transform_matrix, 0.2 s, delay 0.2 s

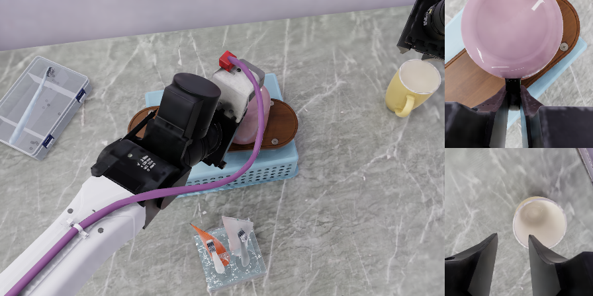R 518 -397 168, 48 -30 -82, -52 -86 0, 36. L 399 -28 168, 56 -53 -64, -69 -73 0, 13. Camera 134 15 743, 38 -6 -92, -14 -99 0
right matrix: 0.707 -0.515 0.485 0.518 -0.422 -0.857 -0.296 -0.397 0.568 0.005 -0.823 0.168; gripper: 0.036
left matrix: 0.464 -0.687 0.560 0.399 -0.436 -0.727 -0.530 -0.028 0.771 0.002 -0.637 0.168; gripper: 0.013

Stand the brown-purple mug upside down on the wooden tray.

right matrix: 0.702 -0.514 0.492 0.518 -0.424 -0.858 -0.291 -0.396 0.572 -0.004 -0.820 0.157
left matrix: 0.469 -0.686 0.556 0.397 -0.442 -0.727 -0.525 -0.026 0.764 0.001 -0.645 0.166; gripper: 0.038
